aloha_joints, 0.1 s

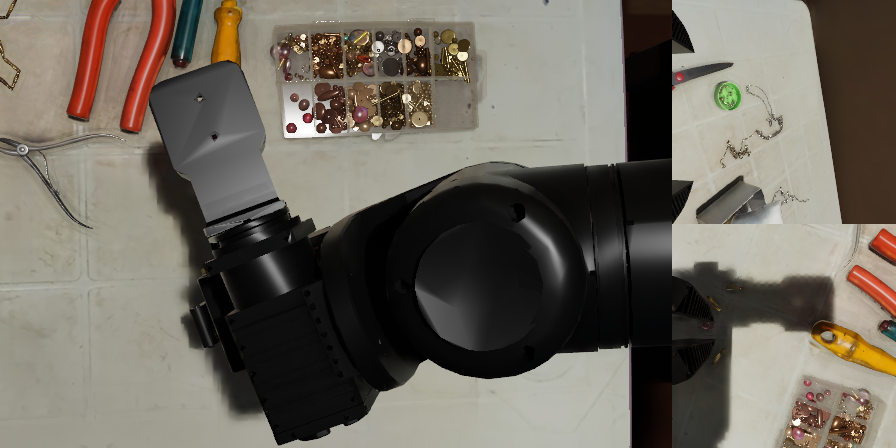R joints -83 -30 109 -119 -153 17 -71, 268 -23 50, 1 1 -100, 37 -93 -1, 13. L joints -1 9 16 -135 -34 70 -63, 471 339 155, 79 -21 -58, -27 -96 -2, 94. Camera 311 -3 727, -1 -9 -100, 0 -100 9
[-0.018, 0.154, 0.279, -2.355, -0.600, 1.230, -1.100, 1.00, -1.453, -0.515, 1.911, -2.078, -2.668, 0.303, -1.239, 0.14]

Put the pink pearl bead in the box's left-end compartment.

[-0.018, 0.154, 0.279, -2.355, -0.600, 1.230, -1.100, 1.00, -1.441, -0.501, 1.933, -2.087, -2.642, 0.322, -1.235, 0.15]
